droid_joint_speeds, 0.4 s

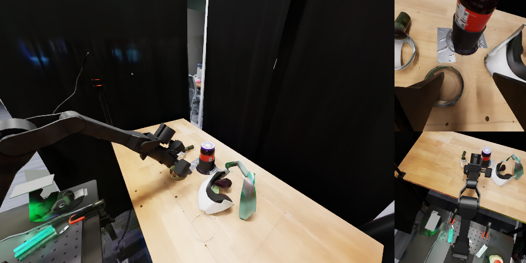R joints 15 126 85 -9 15 -1, 542 101 63, 66 -9 -74, 11 -97 21, 86. Camera 332 -320 501, 48 74 -47, 85 -53 3

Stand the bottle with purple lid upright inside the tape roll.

[-0.21, 0.19, 0.26, 0.78, -0.54, 0.01, 0.00]
